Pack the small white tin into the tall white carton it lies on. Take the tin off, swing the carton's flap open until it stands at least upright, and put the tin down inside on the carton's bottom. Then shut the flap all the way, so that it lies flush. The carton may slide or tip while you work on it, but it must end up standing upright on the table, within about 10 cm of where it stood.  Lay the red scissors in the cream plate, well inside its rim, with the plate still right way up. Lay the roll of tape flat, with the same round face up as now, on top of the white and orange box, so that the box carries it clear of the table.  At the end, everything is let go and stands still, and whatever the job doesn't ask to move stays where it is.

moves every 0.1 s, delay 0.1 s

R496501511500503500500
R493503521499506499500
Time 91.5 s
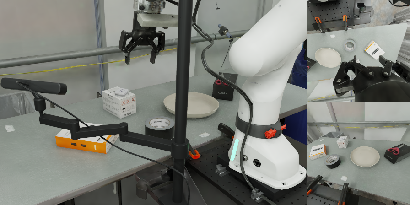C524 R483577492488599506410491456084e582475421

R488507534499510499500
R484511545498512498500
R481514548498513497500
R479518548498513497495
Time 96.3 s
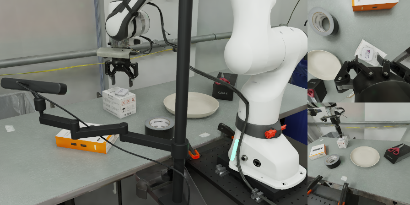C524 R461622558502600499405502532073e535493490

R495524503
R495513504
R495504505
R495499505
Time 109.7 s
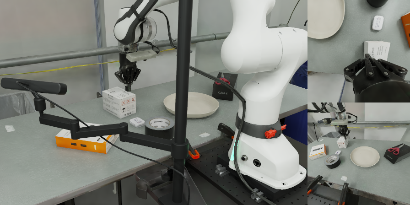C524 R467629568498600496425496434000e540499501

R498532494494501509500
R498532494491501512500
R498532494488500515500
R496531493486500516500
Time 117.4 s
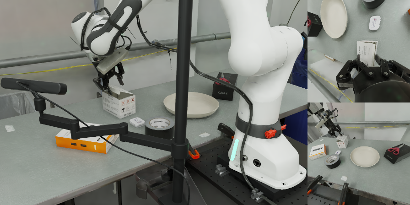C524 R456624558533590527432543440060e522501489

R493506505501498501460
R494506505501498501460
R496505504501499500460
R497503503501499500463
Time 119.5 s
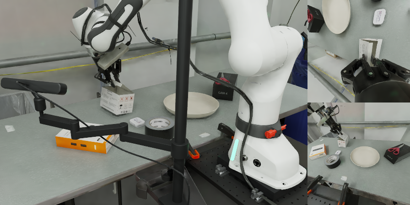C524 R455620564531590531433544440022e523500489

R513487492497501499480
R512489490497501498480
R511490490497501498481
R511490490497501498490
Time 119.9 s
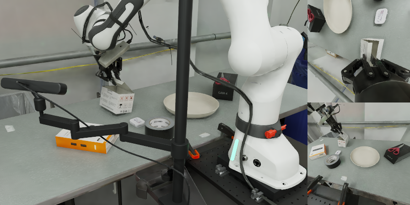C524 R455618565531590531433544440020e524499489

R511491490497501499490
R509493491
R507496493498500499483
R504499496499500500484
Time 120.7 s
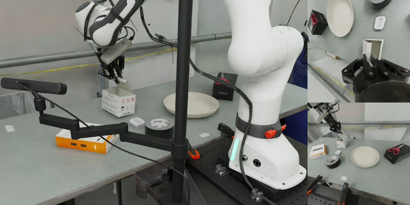C524 R459616562532590528433543439016e526497488

R498501503
R498501503
R498501503
R498501502
R498501502
R498501502
R498501502
R498501502
R498501502
R498501502
R498501502
R501500505495500506490
R503500507490500512490
R507500508485500516490
R509501508483499519490
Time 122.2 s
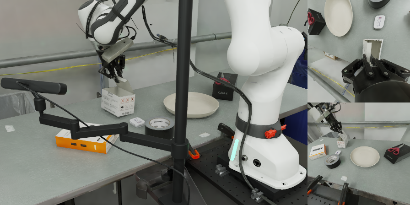C524 R459615565526594523429534438017e529496490

R510501504482499520490
R509501499482498520490
R507501495481498520490
R505501493481498521490
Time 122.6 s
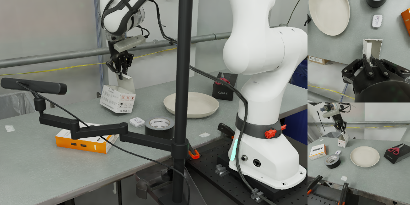C524 R462615570509599508425512435017e537495494

R505502492482498521490
R506504493482498520490
R506506495482498520490
R505507497482498520490
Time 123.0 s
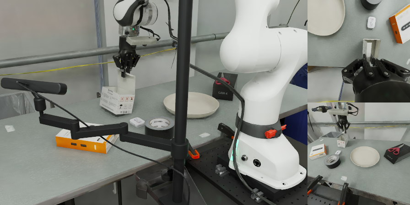C524 R465613571489599491425486435017e546495499

R505508497481498520490
R503510497480498520490
R500508495484498514490
R497506493489498509490
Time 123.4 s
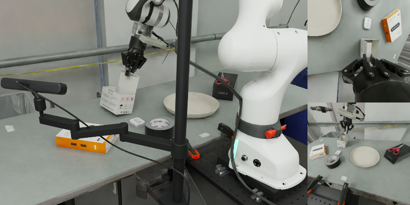C524 R469614574469592475431460440017e554498505

R494504491493497505490
R491502488495497503490
R492502488496497502532
R494502490496498502532
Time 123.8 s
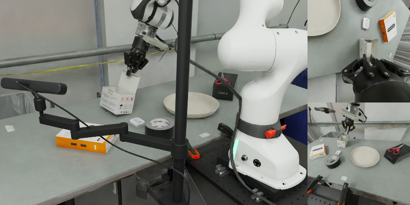C524 R469614574466590472432456441017e556500507

R496503491497498501531
R497502493497498501522
R497500494497498501513
R497499495
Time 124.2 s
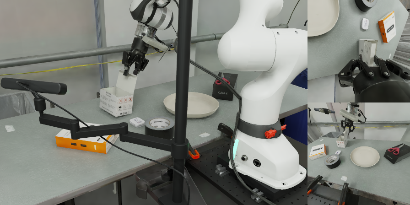C524 R468615572466589470433455441047e556501508

R497499498
hold
hold
R501501502
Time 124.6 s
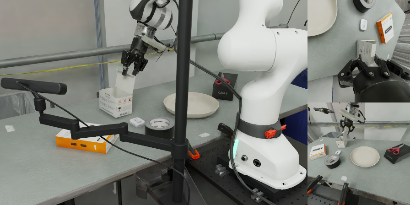C524 R467614571466588468434453441049e556501508

R502501502
R501501501
hold
R503492502502500499500
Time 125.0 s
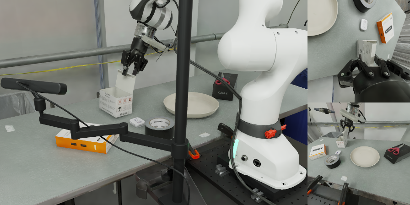C524 R467615571466589468434454441049e555501508

R506483505503500498500
R511473509504500496500
R515464510505500494500
R514470507505500494500
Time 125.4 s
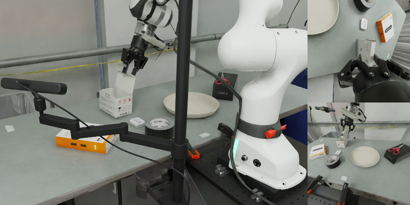C524 R468611573466589470434454440049e555501507

R512479502504501495500
R510490498503501495500
R509498496502501495500
R509501496501501495500
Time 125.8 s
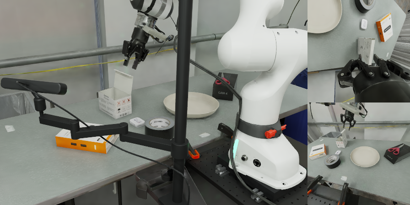C524 R469605576467590472434457439049e555498505

R509501496501501496500
R508500496501501496500
R506499496501501497500
R504498497
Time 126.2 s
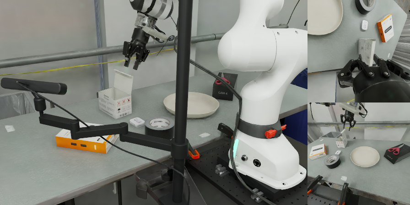C524 R470605575469591472432459439049e555497504

R502498499
hold
hold
R500502501
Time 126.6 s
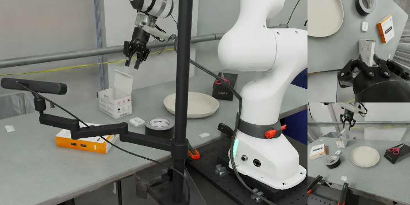C524 R471604574471592473431460439049e555496503

R499502502
R499501502
R498501502
R498501502
R498501502
R498501502
R498501501
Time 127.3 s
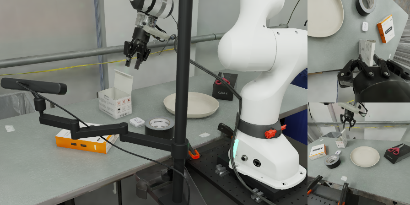C524 R471605574471592473431460439049e555496503

R498501501
hold
hold
hold
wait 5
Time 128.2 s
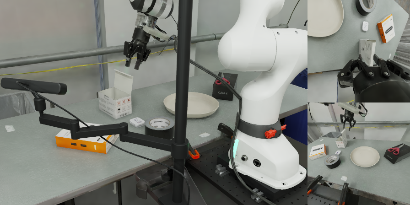C524 R471605574471592473431460439049e555496503

hold
R492497497504500497508
R487495494507500494508
R485494492508501491505
R486495489508502490504
R491495490507502490500
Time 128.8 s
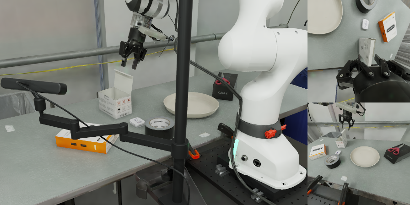C524 R466605574474594477431465437057e553496503

R498497493507503491500
R502498495506503492500
R504499495506503492500
R504500494506503492500
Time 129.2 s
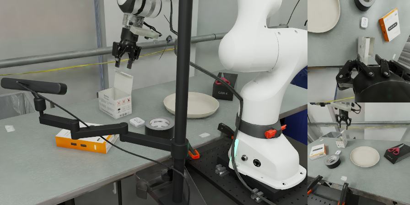C524 R461605572480596483428473436061e549495501

R504499494505502493500
R506498495504502494500
R508497497503502496500
R510497499503502496500
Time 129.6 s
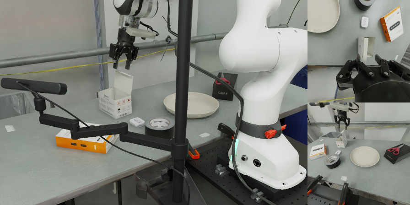C524 R460605570482597485428477435061e547495500

R511497499502502497500
R511497498502502497500
R508497497502502497500
R505497497
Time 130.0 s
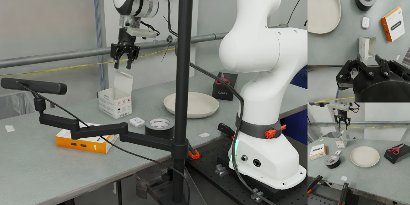C524 R462605571484598487426479436061e547494498

R502498497
hold
hold
R500502502
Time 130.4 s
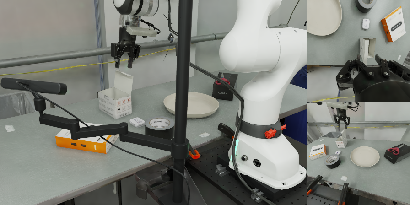C524 R463604570486598488425481436061e547492497

R499502502
R499501502
R498501501
R498501501
R498501501
R498501501
R498501501
R498501501
R498501501
R498501501
R498501501
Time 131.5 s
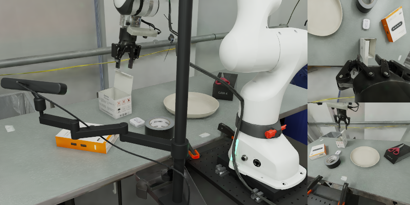C524 R463605570486598488425481436061e547492497

R498500501
R498499501
R498499501
hold
